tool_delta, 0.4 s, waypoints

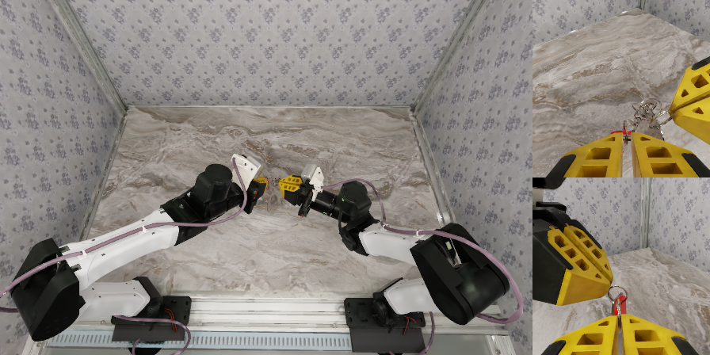R 38 668 394, -89 1 46, 46 1 89, 2. L -14 665 403, 65 42 63, 72 -7 -69, 3. Camera 871, 0 85 53, 100 0 0

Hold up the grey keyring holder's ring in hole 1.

R500500500500500500498 L500500500500500500497
